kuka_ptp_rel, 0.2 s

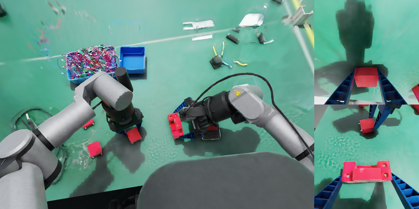R joints -27 -41 34 -84 92 -66 7, 311 -76 38, -10 68 -72, 99 15 1, 90. L joints -51 32 -56 -77 69 84 23, 307 106 18, -24 -8 -97, 34 -94 0, 45. Camera 141 25 873, 30 -3 -95, -10 -99 0

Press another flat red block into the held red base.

R: GRIP(48.6)
L: PTP_REL {A1 -0.03, A2 -0.09, A3 -0.01, A4 0.06, A5 0.07, A6 0.03, A7 0.13}
L: GRIP(0.0)
